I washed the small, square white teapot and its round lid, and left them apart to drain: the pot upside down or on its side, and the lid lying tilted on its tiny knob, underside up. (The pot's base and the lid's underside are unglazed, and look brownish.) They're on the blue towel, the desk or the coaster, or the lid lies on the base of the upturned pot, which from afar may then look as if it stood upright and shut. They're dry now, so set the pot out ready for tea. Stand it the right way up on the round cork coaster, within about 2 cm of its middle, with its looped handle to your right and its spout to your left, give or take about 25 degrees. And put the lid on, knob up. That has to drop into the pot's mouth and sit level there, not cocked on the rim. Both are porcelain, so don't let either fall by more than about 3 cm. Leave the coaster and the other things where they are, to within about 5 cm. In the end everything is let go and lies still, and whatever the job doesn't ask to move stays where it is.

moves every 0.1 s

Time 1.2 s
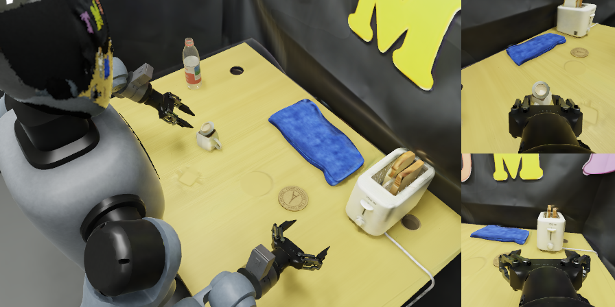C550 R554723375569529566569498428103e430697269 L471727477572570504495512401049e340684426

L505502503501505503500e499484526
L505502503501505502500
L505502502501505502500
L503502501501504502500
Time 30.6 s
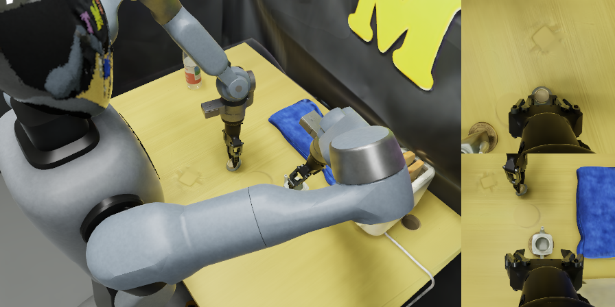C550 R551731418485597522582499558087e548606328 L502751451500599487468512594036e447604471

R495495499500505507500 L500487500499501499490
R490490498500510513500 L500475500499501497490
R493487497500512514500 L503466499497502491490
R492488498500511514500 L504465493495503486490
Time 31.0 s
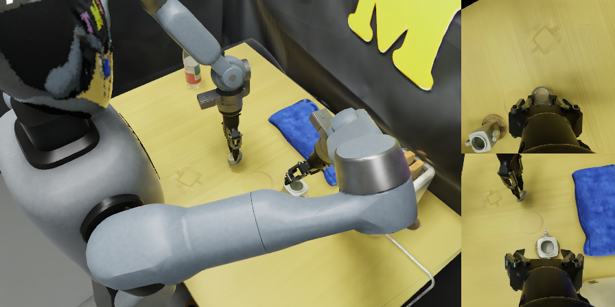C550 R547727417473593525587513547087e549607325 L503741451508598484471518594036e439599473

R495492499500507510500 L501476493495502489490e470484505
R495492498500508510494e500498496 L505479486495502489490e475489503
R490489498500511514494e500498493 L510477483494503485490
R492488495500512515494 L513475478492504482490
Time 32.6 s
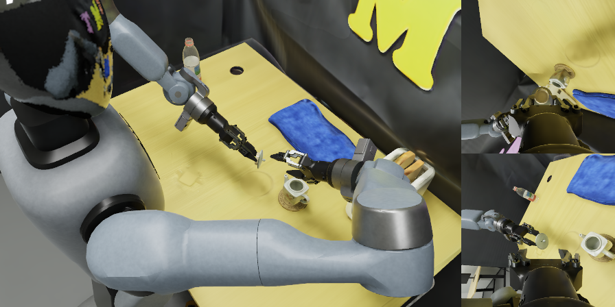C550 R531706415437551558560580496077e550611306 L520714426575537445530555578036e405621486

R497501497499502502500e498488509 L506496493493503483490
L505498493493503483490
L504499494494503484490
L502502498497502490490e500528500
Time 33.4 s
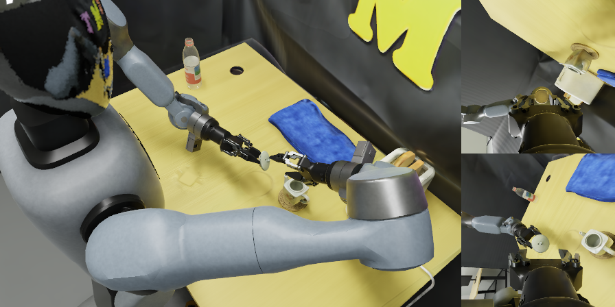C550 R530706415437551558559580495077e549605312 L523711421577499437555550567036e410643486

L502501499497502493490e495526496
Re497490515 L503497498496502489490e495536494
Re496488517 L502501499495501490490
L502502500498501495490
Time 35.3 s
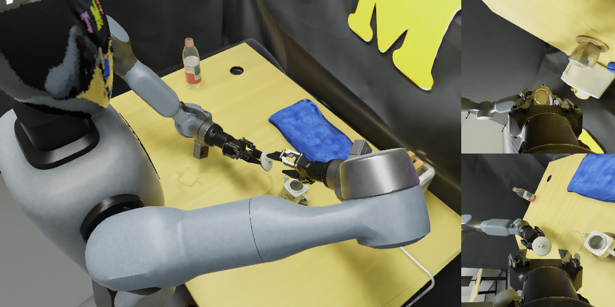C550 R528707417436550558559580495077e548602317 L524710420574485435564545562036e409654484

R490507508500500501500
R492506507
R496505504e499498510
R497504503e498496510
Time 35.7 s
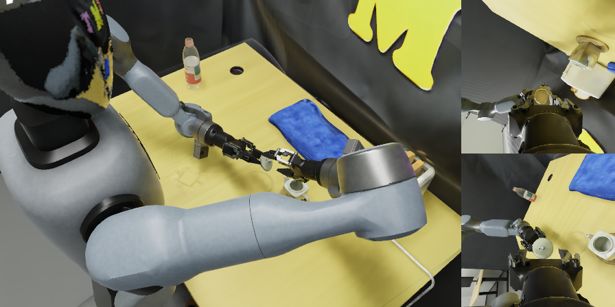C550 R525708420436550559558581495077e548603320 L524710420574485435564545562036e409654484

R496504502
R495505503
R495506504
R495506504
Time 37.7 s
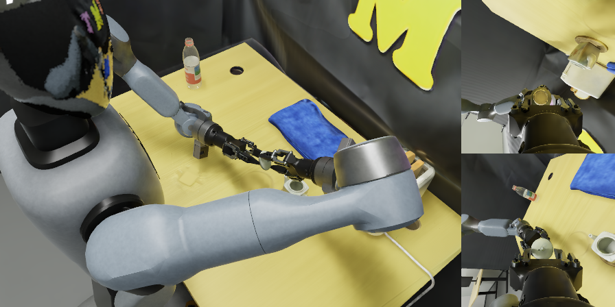C550 R523710422436550558559581495055e548603323 L524710420575485435564545563048e409654484

R501501499
hold
L491501507
L483503514
R508505498498501496490 L476507523e471507498
R516509496495502492490 L474508524e467509496
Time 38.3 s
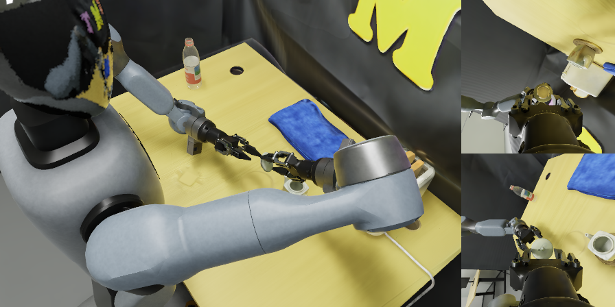C550 R525712421439554558561579492055e548602323 L517711425574485434564545562048e402655484

R514506497496501494490 L481506519
R515507497495502492490 L481505518
R522512495493503488490 L476504521
R517507496495502490490 L481506520e479505496
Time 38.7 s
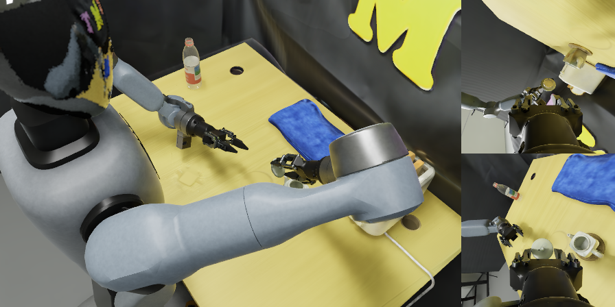C550 R532716419448565555571569485055e546597324 L508713433574485435564545562048e395655483

R515508496494502490490 L493504509e485508495
R519513494492503487490e489481512 L499500502
R519512495491503485490e487478516
R517513495491503484490
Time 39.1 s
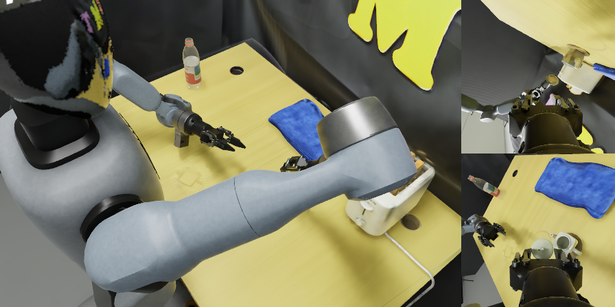C550 R541721417465580549581552474055e542591328 L507713434574485435564545562048e391657482

R513514495491503485490
R510515496491502485490 Le494506497
R506515497491502485490 Le493508496
R503515498491503485490e493495514
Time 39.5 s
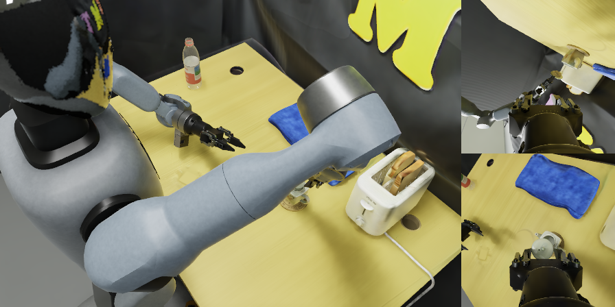C550 R546727415486591538589528465055e537586336 L507714434574485435564545562048e390658482

R499514498491503485490e496500511
R495512501492502488490
R493508501495501492490
R497506501497501495490e507510497
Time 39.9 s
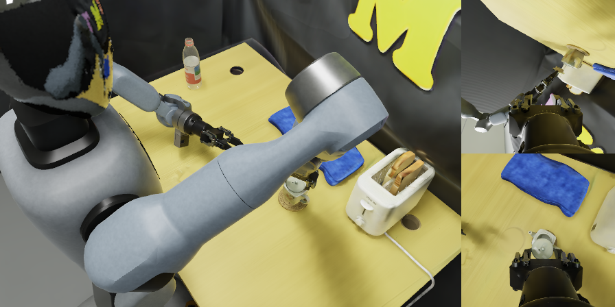C550 R546731415503596529591510460055e535585341 L507713434574485435564545563048e389659482

R499506499497501496490e513515490 Le494508496
R497507501498501497490 Le493508496
R496506502498500497490
R497506501498500496490e506511499
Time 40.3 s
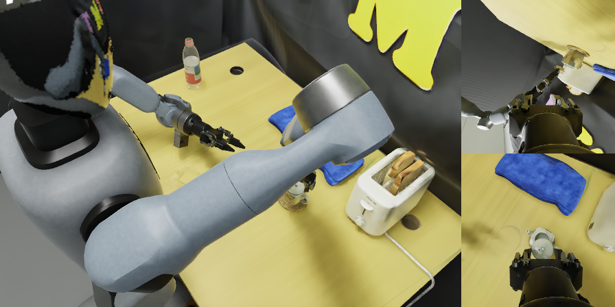C550 R547734415509596526591503458055e538589340 L507714434574485435564545562048e388660481

R498506501498500496490e509514496
R497505500
R498502501
Le496505497
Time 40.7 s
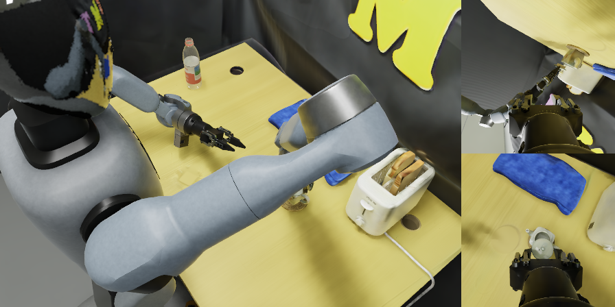C550 R546735415511596525591501458055e540592339 L507713434574485435564545562048e388660481

Le497505497
hold
hold
hold
hold
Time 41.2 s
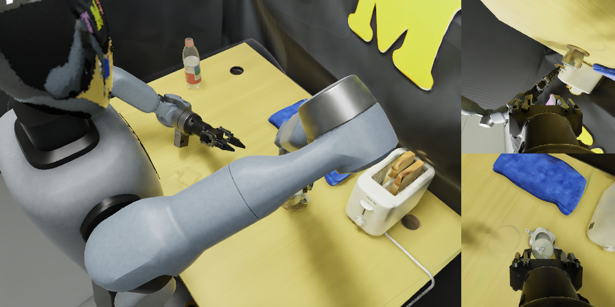C550 R546735415511596525591501458055e540592339 L507713434574485435564545563048e387661480

hold
hold
hold
R501500503
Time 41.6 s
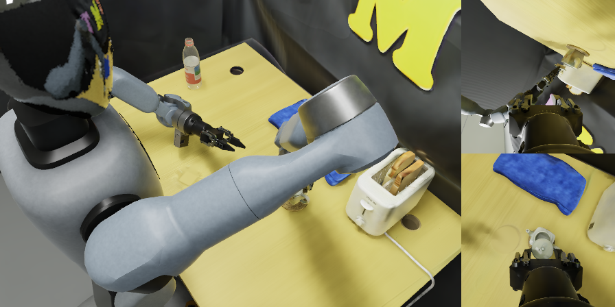C550 R546735415511596525591501458055e540592339 L507713434574485435564545563048e387661480

R502501505
R502501505
R502501505e507511495
R502501506e508513494
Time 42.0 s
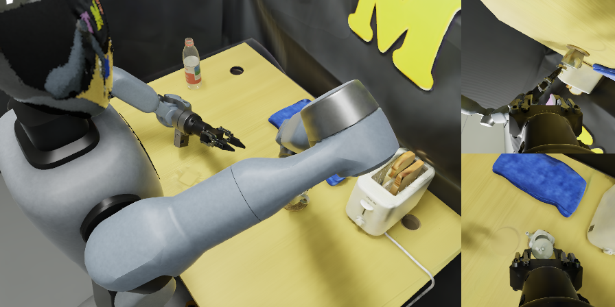C550 R547736417511596524591500458055e541594339 L507713434574485435564545563048e387661480

R502501505
R502501506
R503501506
R501501505
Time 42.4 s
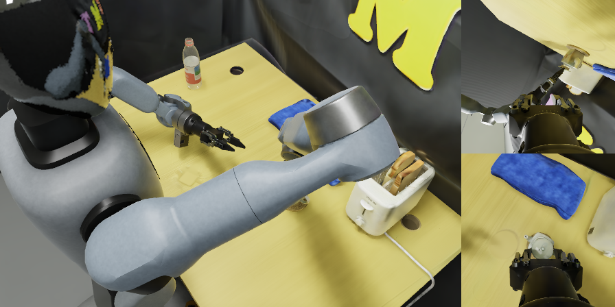C550 R549736419511596524591500458055e542597339 L507713434574485435564545563048e387661480

R501501505e503507499
R501502506e504508500
R502501505
R501503503
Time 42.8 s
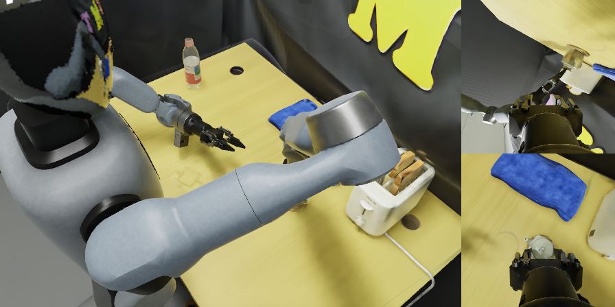C550 R550737420511596525591501458055e543599339 L507713434574485435564545563048e387661480

R500505501
R499507500
R499507501
R499507500
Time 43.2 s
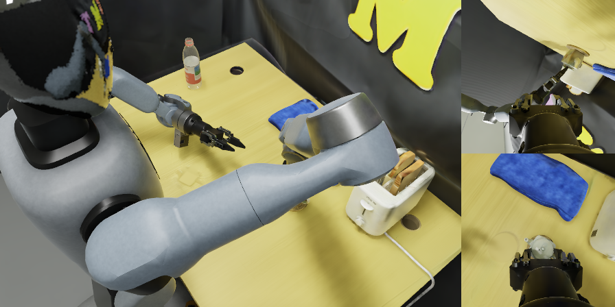C550 R549739421511596525591501458055e543600339 L507713434574485435564545563048e387661480

R500507500
R500508499e504509499
R500508499e504510498
R500500500
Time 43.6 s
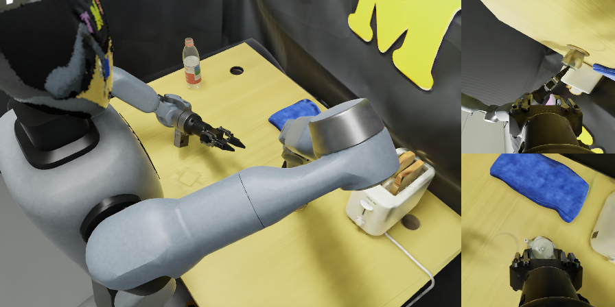C550 R550740422511596525591501458055e544602339 L507713434574485435564545563048e387661480

R500500500500500500490
hold
hold
hold
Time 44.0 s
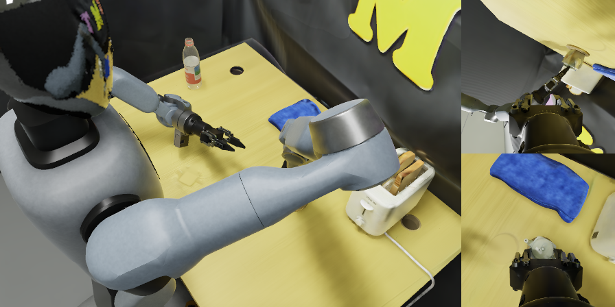C550 R550740422511596526591501458055e544602339 L507713434574485435564545563048e387661480

hold
R500501499500500500522
R500501499500500500522
R500501499500500500519
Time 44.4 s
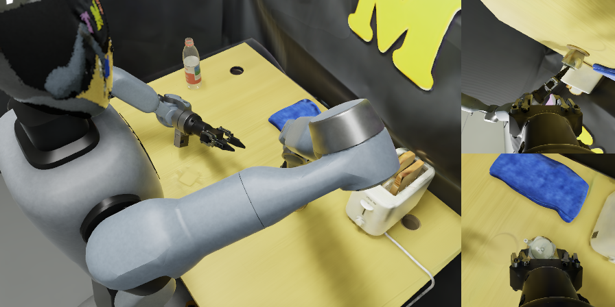C550 R550740422511596526591501458072e544602339 L507713434574485435564545563048e387661480

R499500500500500500507
hold
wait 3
R499490497
R498479495
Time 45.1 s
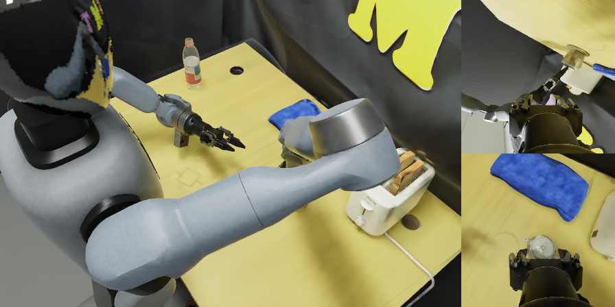C550 R549738420511596525591501458075e544601338 L507713434574485435564545563048e387661480

R498468493
R496463492
R494460492
R494459492
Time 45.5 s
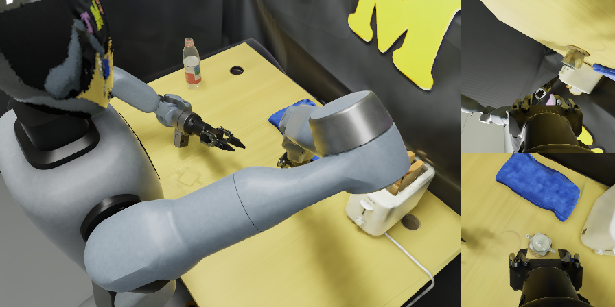C550 R548724417511596525591500458075e542592331 L507713434574485435564545563048e387661480

R496475496
R499491500
hold
hold
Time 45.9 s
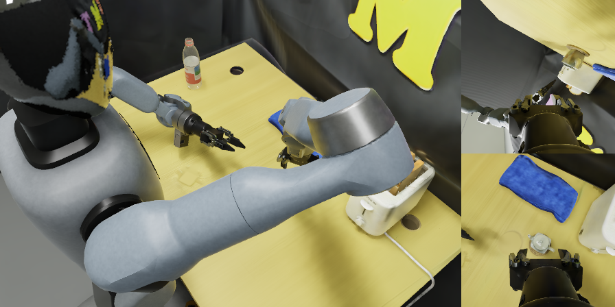C550 R548719416511596526591500458075e541588328 L507713434574485435564545563048e387661480

hold
hold
hold
hold
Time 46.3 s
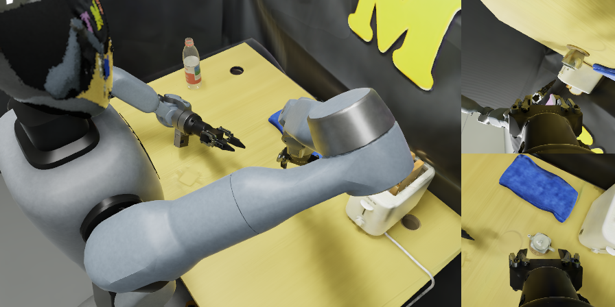C550 R548719416511596526591500458075e541588328 L507713434574485435564545563048e387661480

hold
hold
hold
hold
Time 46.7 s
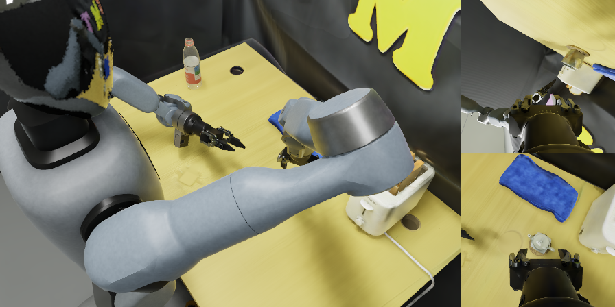C550 R548719416511596525591500458075e541588328 L507713434574485435564545563048e387661480

hold
hold
hold
hold
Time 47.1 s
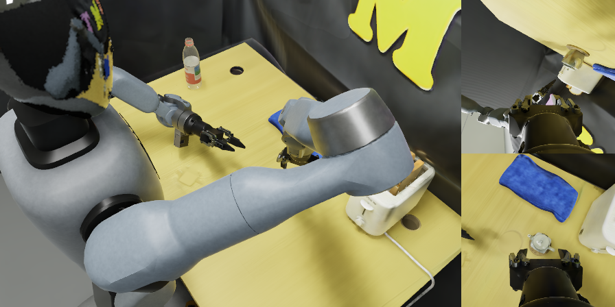C550 R548719416511596525591500458075e541588328 L507713434574485435564545563048e387661480

done
